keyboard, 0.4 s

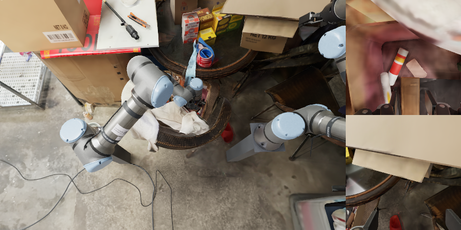R 556 622 629, 1 89 46, 100 -1 1, 87. L 143 1289 551, 7 100 -3, -93 8 36, 41. Camera 1377, -2 94 35, 100 2 0

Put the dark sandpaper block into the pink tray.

L> a4 r85 s2 i2 j1
